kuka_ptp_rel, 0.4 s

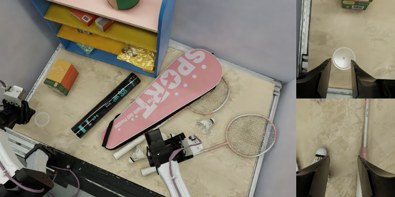R joints 43 86 57 -56 48 85, 260 -202 104, 53 -50 -68, -71 -71 -3, 45. L joints 65 54 43 -53 38 50, 157 449 136, 70 7 -71, 10 -100 1, 32. Camera 135 -106 1047, 27 11 -95, 39 -92 0

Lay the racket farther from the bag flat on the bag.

R: PTP_REL {A1 -2.05, A2 -2.70, A3 -2.96, A4 0.78, A5 1.06, A6 -1.62}
R: GRIP(40.0)
L: PTP_REL {A1 0.00, A2 -0.05, A3 0.00, A4 0.00, A5 0.00, A6 0.00}
L: GRIP(32.1)
